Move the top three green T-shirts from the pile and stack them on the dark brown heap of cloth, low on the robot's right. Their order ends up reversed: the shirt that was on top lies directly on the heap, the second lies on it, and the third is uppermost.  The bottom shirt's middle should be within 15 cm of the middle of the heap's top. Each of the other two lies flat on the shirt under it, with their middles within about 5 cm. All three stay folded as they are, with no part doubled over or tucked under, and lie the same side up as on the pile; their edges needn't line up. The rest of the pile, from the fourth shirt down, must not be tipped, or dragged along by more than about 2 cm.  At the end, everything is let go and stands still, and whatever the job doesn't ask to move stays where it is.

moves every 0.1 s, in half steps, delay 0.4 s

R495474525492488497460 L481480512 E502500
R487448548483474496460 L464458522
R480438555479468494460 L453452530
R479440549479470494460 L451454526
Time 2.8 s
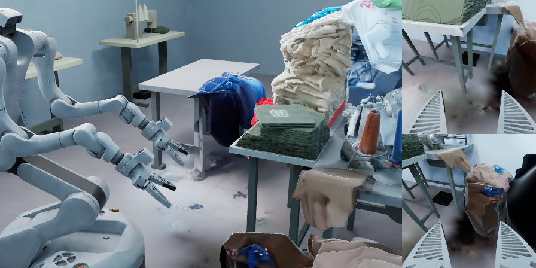C520 R474711647579562496493502400119e326656670 L483718758575566494491502400119e337657785 E500530

R480442551479470494460 L451454526
R480440551477470495484 L451454526
R480440551477470495500 L451454526
R484436550479470494500 L451454526
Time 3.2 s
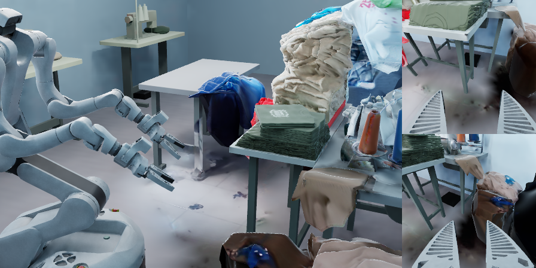C520 R473700658581558504510492401055e322658664 L477709763575566495491503400120e332657788 E500530

R488430550479470492500 L451454526
R490430550477470493500 L450454524
R490430550477470493500 L450452524
R489428548477470491500 L450452524
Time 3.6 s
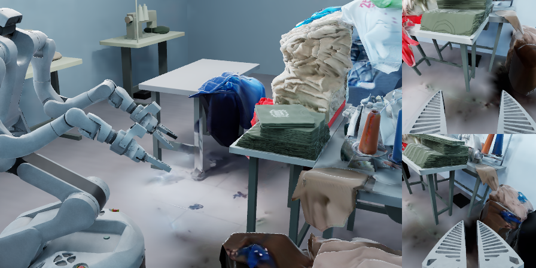C520 R469688671581556514531478407025e320658654 L468700769575566495491502400120e326657792 E500530

R489426548479470490500 L451452526
R489428548479470492500 L451454528
R491426547479470492500 L450454536505500506500e485432633
R493424547477470491500 L445444543505500506500e484428623
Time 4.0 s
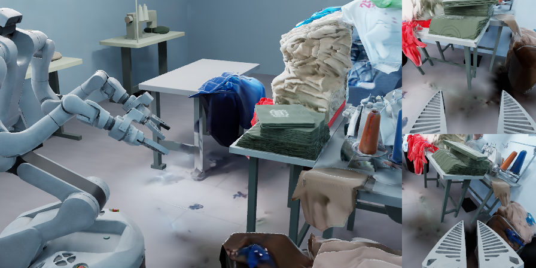C520 R466675683580556524549465420025e325655643 L459690774576565494491502400120e321656796 E500530

R494424549479470490500 L435432550504500504500e473428612
R495422547479470490500 L431426550e463430595
R494420549479470490500 L431428546e459434577
R494418553479470488500 L438436541e460444559
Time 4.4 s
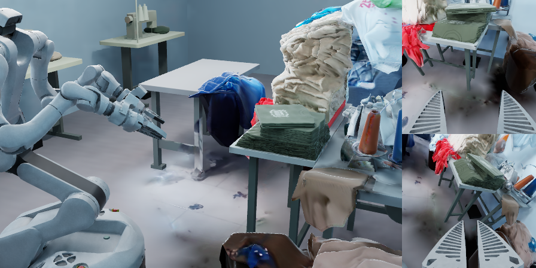C520 R462663696575556534563453439025e334648632 L452683777576565493490500400120e315651809 E500530

R494416555481470488500 L448450534
R496414555481468488500 L453456528
R494416555481468488500 L453456526e457436545
R496418555479470488500 L453456528e450420552
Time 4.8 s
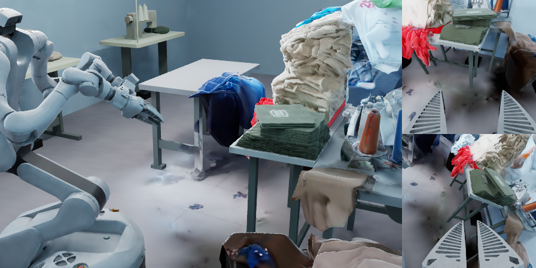C520 R459651708569559542572443461025e346637624 L441670785575565493490501400120e309640824 E500530

R502444532487482491500 L470478516
R509464509497494494500e515486506 L486500498
R504492500 L495502493
L497500494
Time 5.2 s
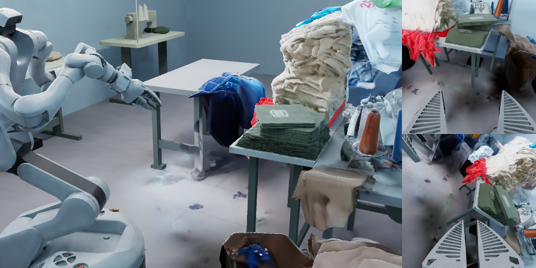C520 R455638720562562549575436486025e358625622 L432659792576565494491502400120e301632831 E500530

L499500494
L500500496
hold
hold
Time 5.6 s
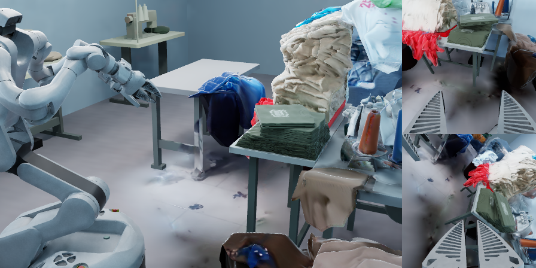C520 R456632723561562550574433492025e362620622 L429658794575566495491503400120e298626834 E500530

B505500501
B510501501
B515501502
B519502503
B521502503
B522503503
B522503503
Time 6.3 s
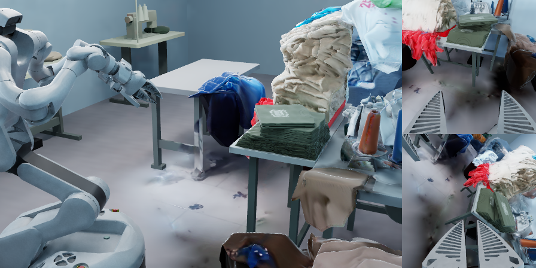C520 R456632723561562550574433493025e363620622 L429658793575566494490502401120e298626834 E500530

B522503503
B522503503
B522503503
B522503503
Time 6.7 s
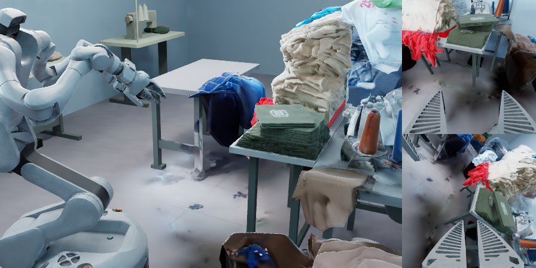C520 R461632723561562550574433493025e367620622 L433658793575566494491502400120e302626833 E500530

B522503504
B522503504
B522503504
B522503504
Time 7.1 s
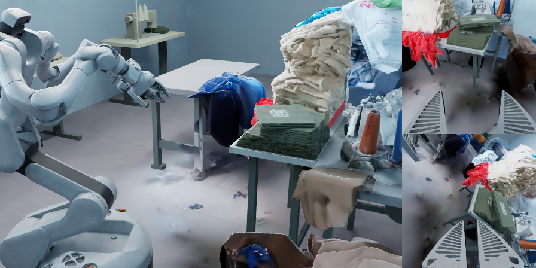C520 R465632723560562550574433493025e373620622 L438658793575566495491502400120e306626833 E500530

B522503503
B522503503
B522503503
B522503503
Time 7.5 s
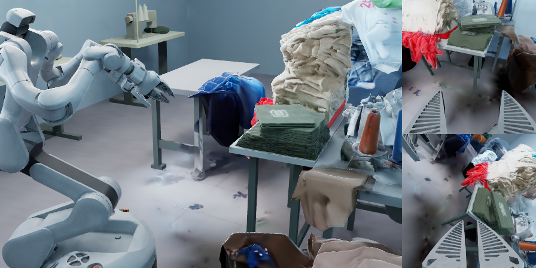C520 R470632724560562551574433494025e378620622 L442658794575566495492502400120e310626833 E500530

B522503504
B523503504
B523503503
B523503503
